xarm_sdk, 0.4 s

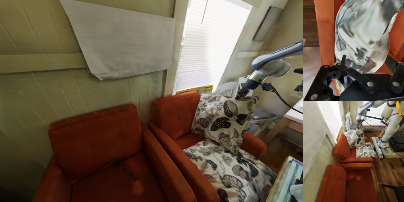R 482 -314 168, 10 38 -92, -3 92 38, 88. Camera 256 663 548, 73 -45 -52, -50 -86 3
arm.set_servo_cartesian([482.2, -313.7, 168.5, 157.3, 5.9, 179.2])
arm.set_gripper_position(846)

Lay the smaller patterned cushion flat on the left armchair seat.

arm.set_servo_cartesian([486.9, -275.0, 166.5, 154.9, 5.4, 177.0])
arm.set_gripper_position(848)
